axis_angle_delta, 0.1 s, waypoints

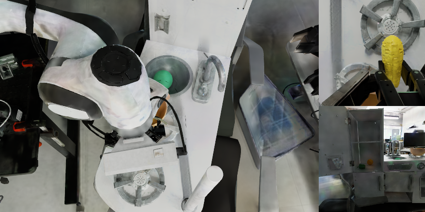R 705 -303 376, 3 -3 -100, -100 -9 -2, 26. Camera 739 -531 1038, 4 46 -89, 100 -7 0

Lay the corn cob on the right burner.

position: -0.3 -4.2 -2.4; rotation: 0.49 -0.87 0.00 2.7; gripper: 0.0
